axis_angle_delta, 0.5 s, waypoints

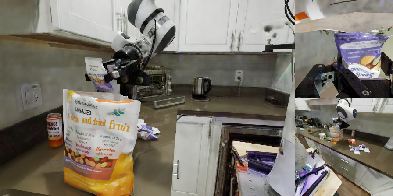R 525 151 320, 13 93 -34, -99 15 1, 65. Camera 236 527 366, 35 -91 -21, -93 -36 1

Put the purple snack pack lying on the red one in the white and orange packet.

position: 0.5 0.2 -1.4; rotation: -0.48 -0.42 -0.77 0.9; gripper: 2.5
